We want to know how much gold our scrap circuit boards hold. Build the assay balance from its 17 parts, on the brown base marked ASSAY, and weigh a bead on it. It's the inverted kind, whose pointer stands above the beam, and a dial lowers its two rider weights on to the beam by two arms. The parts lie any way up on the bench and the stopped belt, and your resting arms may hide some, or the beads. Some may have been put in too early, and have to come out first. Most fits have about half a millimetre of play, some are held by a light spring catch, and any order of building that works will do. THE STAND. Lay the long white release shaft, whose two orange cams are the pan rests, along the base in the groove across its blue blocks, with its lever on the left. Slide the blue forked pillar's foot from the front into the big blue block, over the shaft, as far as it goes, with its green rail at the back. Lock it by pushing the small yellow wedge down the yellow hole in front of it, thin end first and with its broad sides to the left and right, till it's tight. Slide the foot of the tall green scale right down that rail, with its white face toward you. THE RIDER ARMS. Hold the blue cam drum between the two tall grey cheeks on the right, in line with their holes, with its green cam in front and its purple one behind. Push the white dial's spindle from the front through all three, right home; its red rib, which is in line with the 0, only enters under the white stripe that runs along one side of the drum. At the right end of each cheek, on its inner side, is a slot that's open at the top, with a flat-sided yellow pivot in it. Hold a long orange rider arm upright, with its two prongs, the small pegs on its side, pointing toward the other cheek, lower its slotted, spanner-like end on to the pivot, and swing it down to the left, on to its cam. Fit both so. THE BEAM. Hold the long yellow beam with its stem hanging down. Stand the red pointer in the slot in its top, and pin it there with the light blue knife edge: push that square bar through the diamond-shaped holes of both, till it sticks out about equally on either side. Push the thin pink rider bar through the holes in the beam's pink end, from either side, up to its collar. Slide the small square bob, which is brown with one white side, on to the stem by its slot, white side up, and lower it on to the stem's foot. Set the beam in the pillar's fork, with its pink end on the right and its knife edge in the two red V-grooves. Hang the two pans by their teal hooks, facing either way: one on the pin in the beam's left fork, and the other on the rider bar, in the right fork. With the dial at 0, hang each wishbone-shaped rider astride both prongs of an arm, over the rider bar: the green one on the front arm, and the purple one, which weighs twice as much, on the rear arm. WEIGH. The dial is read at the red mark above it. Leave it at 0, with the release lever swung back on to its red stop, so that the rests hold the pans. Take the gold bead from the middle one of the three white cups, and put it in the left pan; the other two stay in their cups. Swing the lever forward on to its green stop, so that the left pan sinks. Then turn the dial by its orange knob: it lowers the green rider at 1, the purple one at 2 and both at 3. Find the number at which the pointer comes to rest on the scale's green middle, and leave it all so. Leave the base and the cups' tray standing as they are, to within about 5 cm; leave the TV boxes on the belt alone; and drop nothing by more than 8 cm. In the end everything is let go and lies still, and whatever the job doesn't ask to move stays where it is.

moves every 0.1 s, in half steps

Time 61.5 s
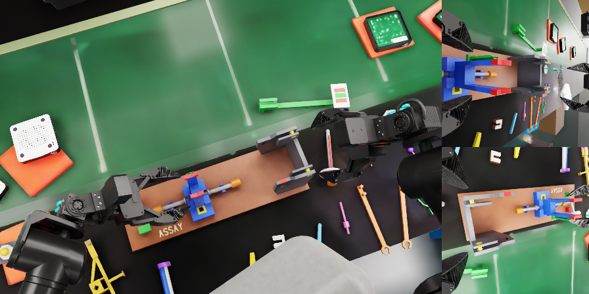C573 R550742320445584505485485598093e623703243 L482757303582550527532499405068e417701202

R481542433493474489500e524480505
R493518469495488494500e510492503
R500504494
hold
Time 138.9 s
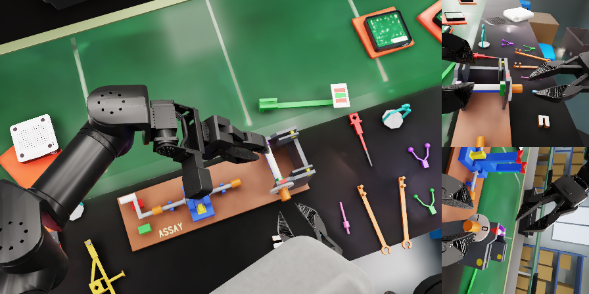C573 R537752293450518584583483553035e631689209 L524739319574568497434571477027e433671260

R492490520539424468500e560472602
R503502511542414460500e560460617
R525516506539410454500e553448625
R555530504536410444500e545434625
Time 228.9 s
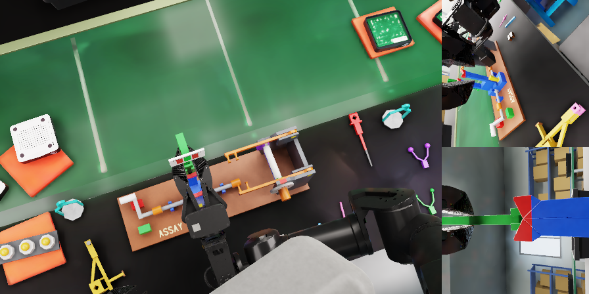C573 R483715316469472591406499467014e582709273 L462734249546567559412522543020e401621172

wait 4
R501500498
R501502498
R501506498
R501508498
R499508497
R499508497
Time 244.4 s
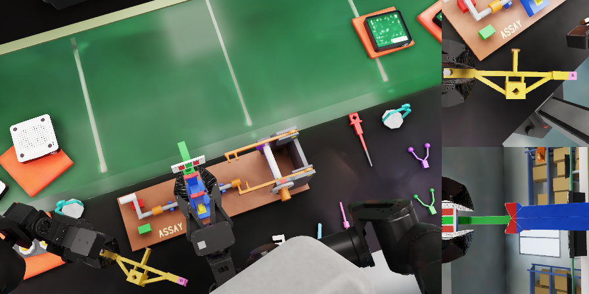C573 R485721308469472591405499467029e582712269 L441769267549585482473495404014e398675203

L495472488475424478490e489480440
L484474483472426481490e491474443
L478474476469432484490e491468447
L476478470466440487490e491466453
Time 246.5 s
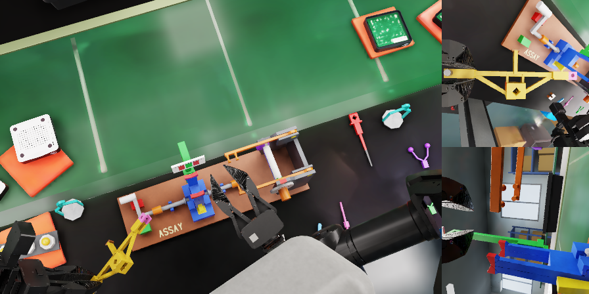C573 R502733309439490578421512440029e607696280 L436757254573569503552447433014e395660185

R571524499486488485500e567442512
R530508499493496496500e526476504
R505500497
hold
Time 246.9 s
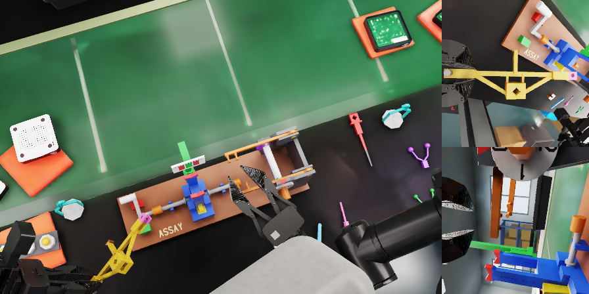C573 R508735309436497577424512437029e614690282 L436757254573569503552447433014e395662185

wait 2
L534498500500502487490e504520501
L615486500502502453490e516560501
L697462500508498414490e535606496
L719436496511490397490e558630482
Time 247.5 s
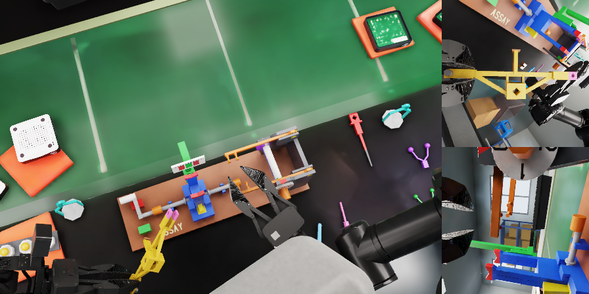C573 R508735308436497577424512436029e614690282 L463750254595532506527433431014e400674184

L685418497511482397490e574628471
L625422501512480414490e576604469
L565452501508484446490e555566477
L523482501502492480490e524526489
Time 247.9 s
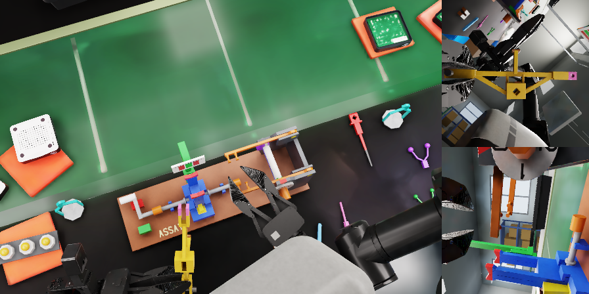C573 R508735308436497577424512436029e614690282 L486737254597481516499431427014e411692179

L504498501
hold
hold
hold
R499494496493494502500
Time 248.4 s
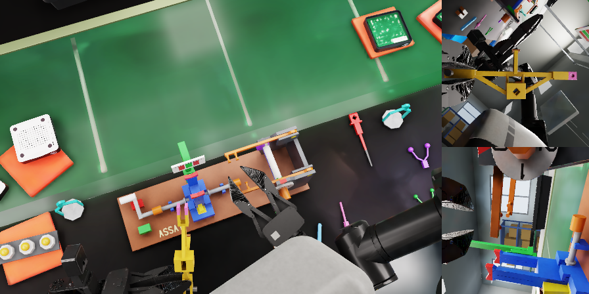C573 R508735308435497576424511435029e615689282 L486737254596480517499431427014e412693179

R499488491486488506500
R496476484481482509500
R491468476478476510500
R487462473476474509500
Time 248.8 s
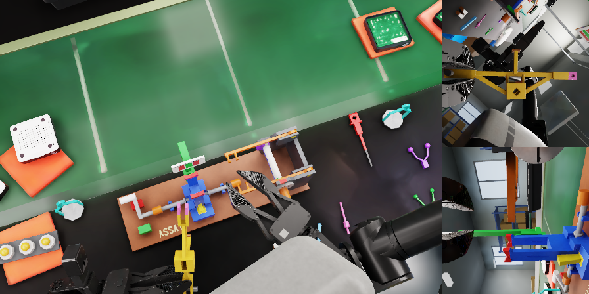C573 R507731304426503567433497426029e620684282 L486737254596480517499432427014e412693179

R484460470476476509500
R481456467476476511500
R480458464474476511500
R479458466476476511500
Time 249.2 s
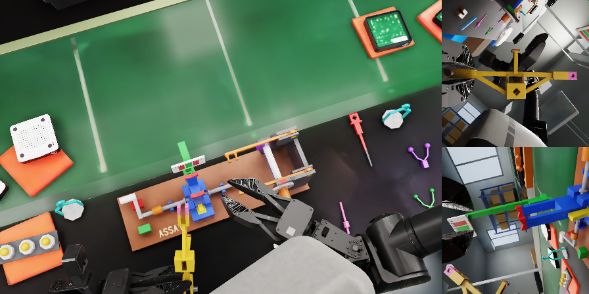C573 R502722296413509548452475416029e626675282 L486737254596480517499432427014e412693179

R477456466476474511500
R477460468476476509500
R477460468476476509500
R475464465476474511500
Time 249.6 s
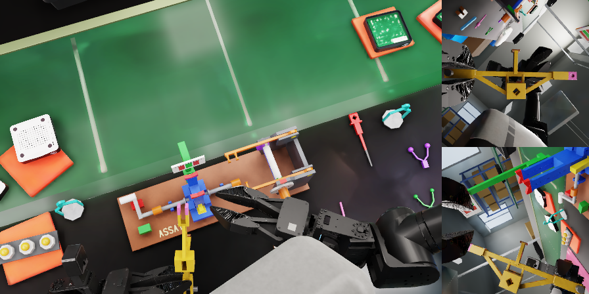C573 R497714288405509528471455415029e629668283 L486737254596480517499431427014e412693179

R476466470476476511500
R475472471476476509500
R477474472476474509500
R484484485483482507500
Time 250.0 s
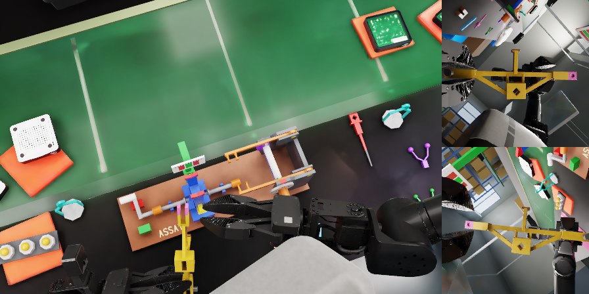C573 R492709282401505510489439422029e629665284 L486737254596480517499431427014e412693179

R491494495490488505500
R492502493491488503500
R490502497491490503500
R491500495492490504500
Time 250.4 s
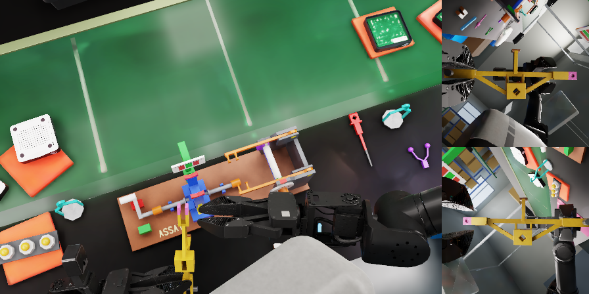C573 R491708281400502501498432426029e628664286 L486737254596480517499431427014e412693179

R494500498497494503500
hold
hold
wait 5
R494502500
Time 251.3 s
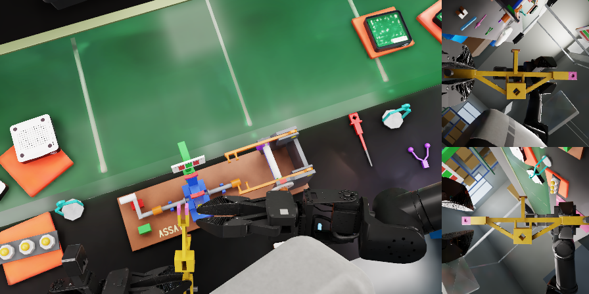C573 R490708281400501500500432427029e628664286 L486737254596480517499431427014e412693179

R487500500
R485500500
R487500500499500497500
R489500501
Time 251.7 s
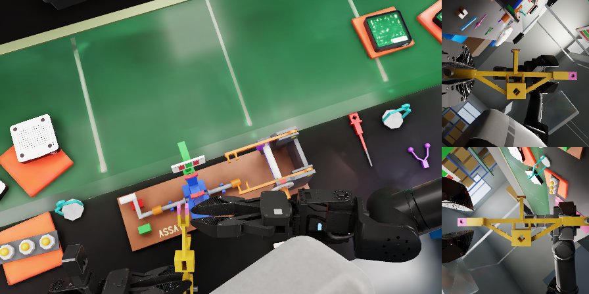C573 R487709281400502500499431427029e625665288 L486737254596480517499431427014e412693179

R490494499
R490496499
R490498499
R492498500
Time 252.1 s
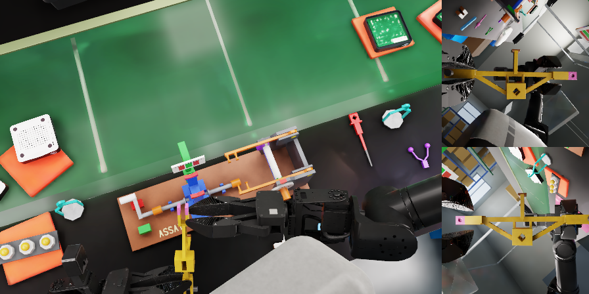C573 R485708281400502499499431427029e624665289 L486737254596480517499431427014e412693179

R491500501
R491500501
R491500501
R491500501
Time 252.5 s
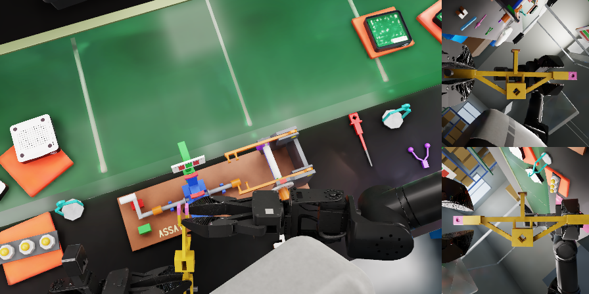C573 R483708281400502499499432427029e622666290 L486737254596480517499431427014e412693179

R496500501
R496500501
R494500500
R494500500
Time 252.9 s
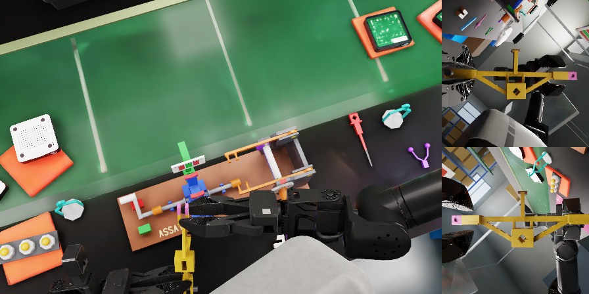C573 R482708281400502499499432427029e621666291 L486737254596480517499431427014e412693179

hold
hold
hold
hold
R500500500500502500471
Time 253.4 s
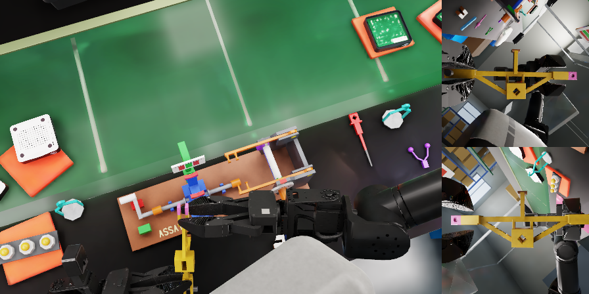C573 R482708281400502500499432427025e621667291 L486737254596480517499431427014e412693179

R500500500500502500471
R499498497500500500480
R501498498500500500487
R501498498500500500487
R501500498500500500487
R500500500
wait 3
L500500500500500500514
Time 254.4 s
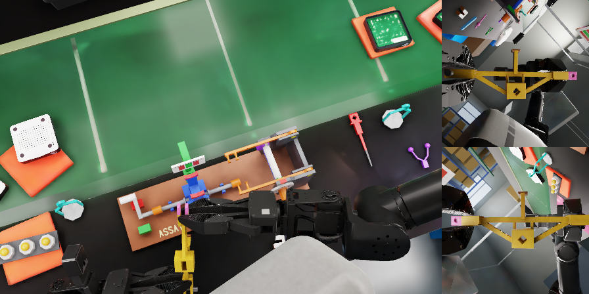C573 R482708281400502501498431427014e621667291 L486737254596480517499431427015e412693179

L500500500500500500510
L500500500500500500508
hold
hold
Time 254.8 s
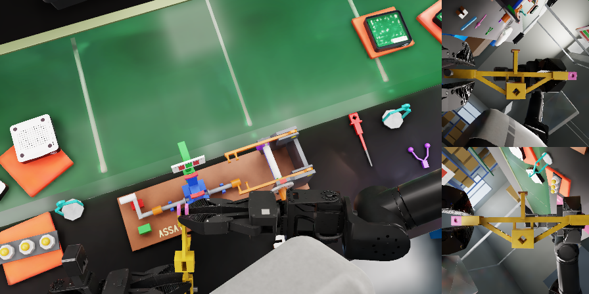C573 R482708281400502500498431427014e621667291 L486737254596480517499431427023e412693179

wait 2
L488502498
L476504497
L470506497
L468506496
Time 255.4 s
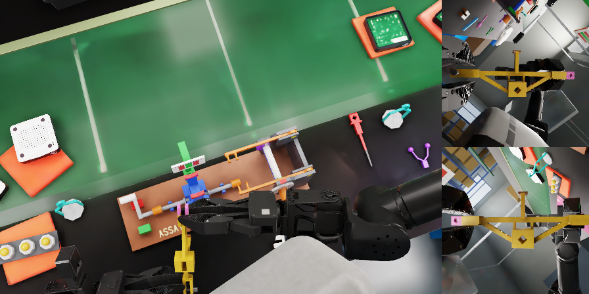C573 R482708281400502500498431427014e621667291 L482737253596479517498431427023e412692179

L468506496
L467508498
L469506499
L473506498
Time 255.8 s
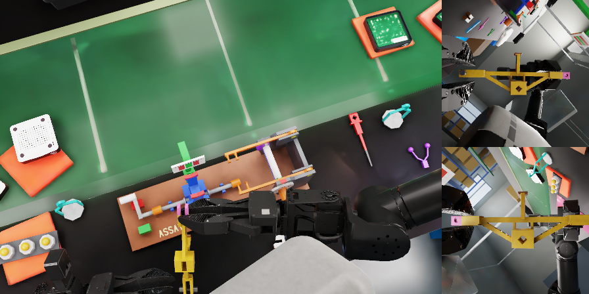C573 R482708281400502500498431427014e621667291 L477739252596479517498431427023e411692179

L484480499
L493456502
L498446499
L499446496
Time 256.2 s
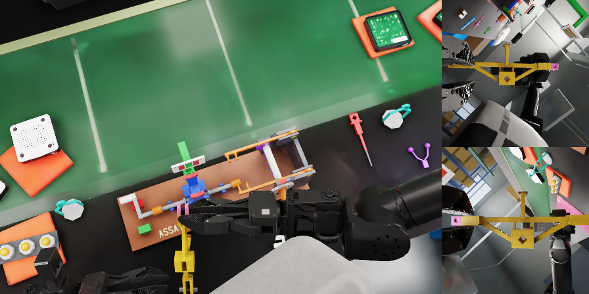C573 R482708281400502500498431427014e621667291 L475730253596479518499432427023e407686178

L499468496
L499490496
hold
hold
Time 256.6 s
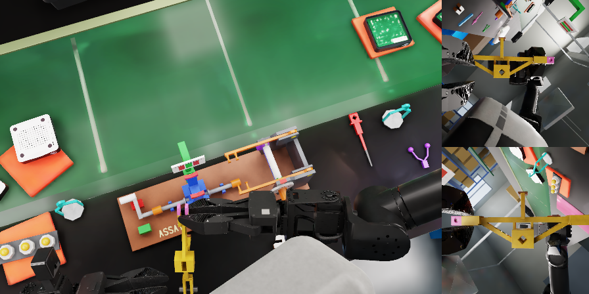C573 R482708281400502500498431427014e621667291 L475728252596480517499432427023e406683177

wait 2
R506496508496504501490e506500494
R523492534487516500490e525498479
R548486567475532501490e551494457
R578488593466544502490e568486437
